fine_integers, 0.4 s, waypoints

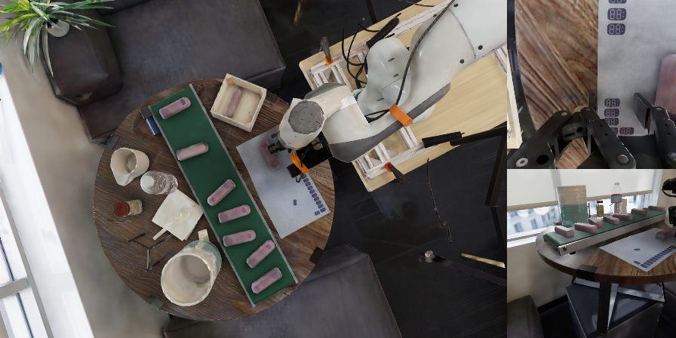R 349 7 18, 0 0 -100, 100 4 0, 43. Camera 510 96 963, -3 -7 -100, -89 45 0
34902,685,1842,21797,22609,56,4272

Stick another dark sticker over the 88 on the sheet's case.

34743,828,1270,21806,22572,-42,2834
